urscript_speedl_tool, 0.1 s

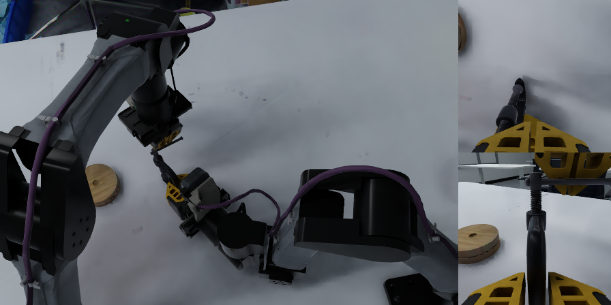R -94 750 309, -68 7 73, 73 0 69, 13. L -115 691 370, 3 100 -7, 77 2 64, 0. Camera 806, 0 90 44, 100 0 0

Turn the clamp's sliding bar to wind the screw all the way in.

speedl(in_tool([0.000, -0.003, 0.002, 0.00, 0.00, 0.00]), a=5) # right
rq_move(255) # right
speedl(in_tool([-0.095, -0.085, -0.002, 0.14, -0.04, 0.10]), a=5) # left
rq_move(255) # left
